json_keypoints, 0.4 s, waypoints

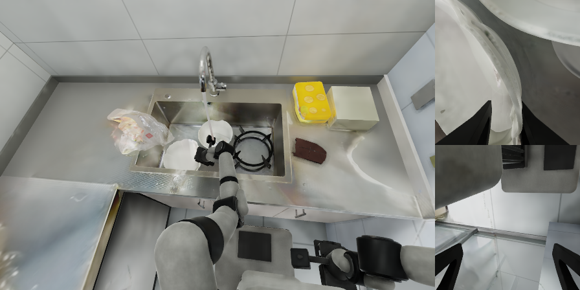R 46 -138 281, -36 6 -93, 93 -7 -37, 89. L 457 321 47, 11 55 -83, -11 -82 -56, 26. Camera 120 101 933, 43 14 -89, 10 -99 -10
{"right": {"points": [90.0, -144.7, 393.0, -4.1, -134.2, 301.3, 97.1, -141.3, 261.5]}, "left": {"points": [444.2, 255.1, 146.0, 454.4, 302.2, 33.7, 459.6, 339.9, 59.4]}}

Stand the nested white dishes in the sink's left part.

{"right": {"points": [90.0, -144.7, 392.9, -4.0, -134.3, 301.2, 97.1, -141.4, 261.3]}, "left": {"points": [441.0, 247.2, 138.7, 451.0, 288.3, 23.7, 456.7, 330.5, 50.2]}}
